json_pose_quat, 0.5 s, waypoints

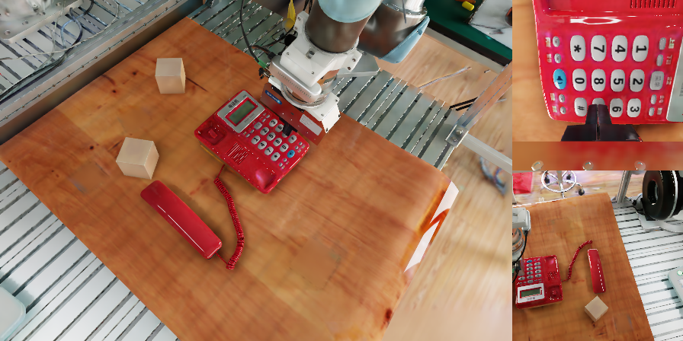R 333 96 52, 0 -15 -99, -2 -99 15, 0. Camera 731 300 653, -40 -28 -87, -62 78 3
{"arm": {"position": [0.333, 0.096, 0.052], "rotation": [0.077, 0.997, -0.012, 0.000], "gripper": 0.000}}

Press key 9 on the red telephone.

{"arm": {"position": [0.333, 0.096, 0.054], "rotation": [0.079, 0.997, -0.011, 0.000]}}
